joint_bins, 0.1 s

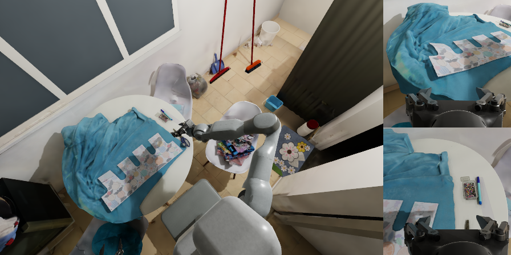R joints 45 31 -105 102 117 -8 21, 614 -241 177, 66 22 -72, 20 -97 -11, 89. L joints 97 -68 -88 -114 -7 29 73, 291 440 182, 74 -35 -58, -40 -92 4, 89. Camera 149 -8 1335, 31 -26 -91, -64 -77 0

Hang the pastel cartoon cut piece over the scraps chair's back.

124 139 127 126 140 129 138 255 128 128 128 128 128 128 128 255
